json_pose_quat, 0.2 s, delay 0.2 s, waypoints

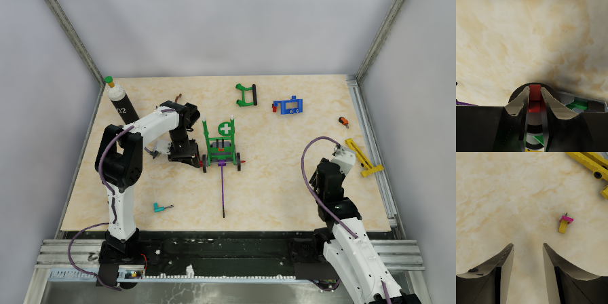R 234 -335 90, 79 -32 -51, -41 -91 -7, 35. L 305 110 39, -24 -2 -97, 97 6 -24, 14. Camera -158 -46 946, 49 4 -87, 1 -100 -4
{"right": {"position": [0.234, -0.335, 0.090], "rotation": [0.075, 0.846, -0.202, 0.488], "gripper": 0.035}, "left": {"position": [0.305, 0.110, 0.039], "rotation": [0.082, -0.680, -0.723, 0.091], "gripper": 0.014}}

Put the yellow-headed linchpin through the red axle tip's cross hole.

{"right": {"position": [0.231, -0.374, 0.091], "rotation": [0.163, 0.812, -0.298, 0.475], "gripper": 0.034}, "left": {"position": [0.306, 0.111, 0.039], "rotation": [0.078, -0.682, -0.722, 0.093], "gripper": 0.000}}
